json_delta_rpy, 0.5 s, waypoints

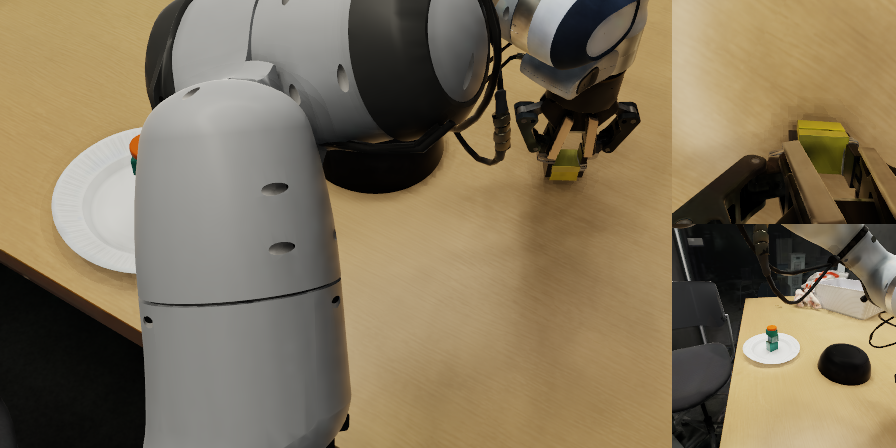R 535 -415 22, 0 -1 -100, -21 -98 1, 33. Camera -187 2 856, 63 -13 -77, -20 -98 0

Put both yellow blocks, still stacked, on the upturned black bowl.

{"arm": {"position": {"x": 65.2, "y": 130.3, "z": 91.8}, "rotation": {"roll": 0.6, "pitch": -0.3, "yaw": 20.3}, "grip": 0.00}}
